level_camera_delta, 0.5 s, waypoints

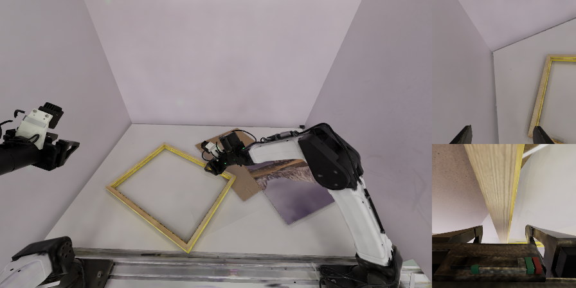R -18 558 494, -61 70 37, -53 -3 -84, 57. L -420 292 341, -4 43 90, 91 38 -14, 55. Camera 590, 1 66 76, 100 -1 0

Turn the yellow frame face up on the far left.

R490488506505498504501 L500500500500500500499
